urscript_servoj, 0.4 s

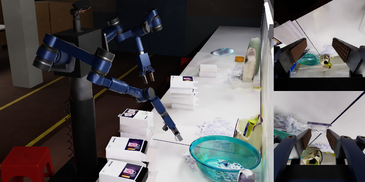R joints -19 77 -64 -125 -38 52, 612 -78 78, 45 27 -85, -51 86 0, 39. L joints -17 40 -119 93 -70 -70, 351 170 303, 35 -13 -93, 35 94 0, 61. Camera 934 -1679 946, -32 88 -34, 94 34 0
servoj([-0.3337, 1.3353, -1.1191, -2.1862, -0.6615, 0.9077]) # right
rq_move(123) # right
servoj([-0.2993, 0.6901, -2.0825, 1.6237, -1.2215, -1.2148]) # left
rq_move(49) # left

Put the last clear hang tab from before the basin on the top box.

servoj([-0.1472, 0.9933, -1.5185, -1.9156, -0.7210, 0.6483]) # right
rq_move(136) # right
rq_move(54) # left
